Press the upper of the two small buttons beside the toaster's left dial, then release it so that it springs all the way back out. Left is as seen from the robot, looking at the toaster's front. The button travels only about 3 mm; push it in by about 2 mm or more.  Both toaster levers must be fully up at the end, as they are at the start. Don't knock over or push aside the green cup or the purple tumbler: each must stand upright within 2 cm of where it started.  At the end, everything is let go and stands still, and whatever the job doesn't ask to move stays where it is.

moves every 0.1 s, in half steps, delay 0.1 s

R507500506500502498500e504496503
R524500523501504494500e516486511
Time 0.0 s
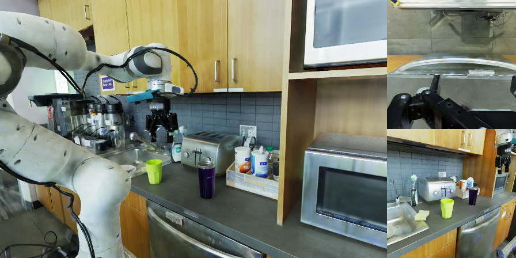C511 R466553435500599484425511565086e394494353

R551500549503508486500e535472528
R583502583503514476500e557454549
R606504618504518470500e583438572
R621508656507518465500e607430596
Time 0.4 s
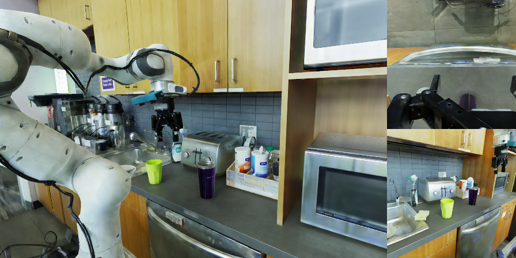C511 R473554442508599487429515569086e397492356

R628516692512518464500e624428620
R626530722516518462500e636434642
R617544745521516466500e640446662
R580538684515510479500e606466628
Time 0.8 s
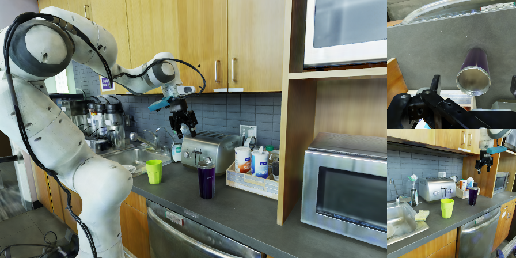C511 R491556467528596494439522576086e411483369

R566550693518508481500e601480635
R557558710526506481500e597494643
R540572739535504481500e599508655
R518592747535500487500e594522667
